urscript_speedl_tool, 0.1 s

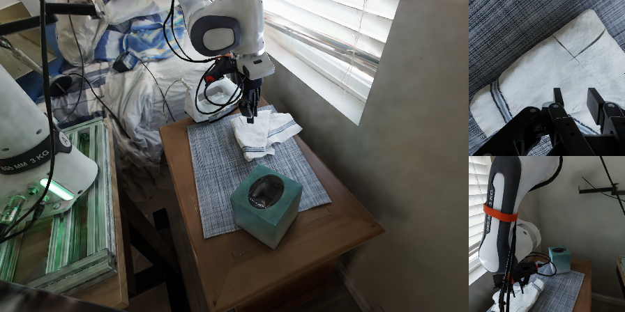R -4 476 600, -2 100 -2, 37 2 93, 31. Camera 552, -9 73 67, 99 13 0

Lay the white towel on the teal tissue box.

speedl(in_tool([0.001, 0.009, 0.048, 0.01, 0.01, -0.03]), a=5)
rq_move(164)
